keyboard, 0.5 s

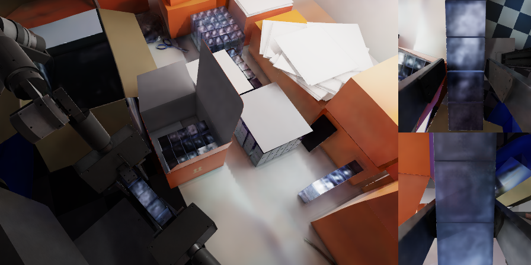R -116 728 139, -65 38 67, -72 0 -70, 43. L -176 680 201, 24 94 -24, -72 0 -70, 55. Camera 958, 0 89 46, 100 0 0

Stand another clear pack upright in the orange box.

R> x41 L> a2 f5 w2 j1 x25
